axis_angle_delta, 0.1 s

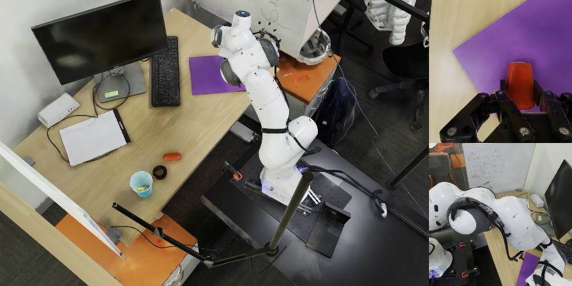R 518 -328 39, -8 18 -98, 97 25 -3, 41. Camera -263 709 1733, 31 -34 -89, -75 -66 0

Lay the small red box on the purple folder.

position: -0.1 0.6 -1.6; rotation: 0.50 -0.78 0.38 1.6; gripper: 0.2
